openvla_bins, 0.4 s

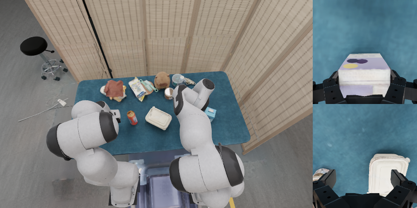R 187 25 1085, -22 38 90, -48 76 -44, 85. L -321 171 1178, 1 50 87, 30 83 -48, 59. Camera 1171, 0 -50 -87

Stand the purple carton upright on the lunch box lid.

128 128 128 128 128 128 254 128 119 111 128 128 128 57
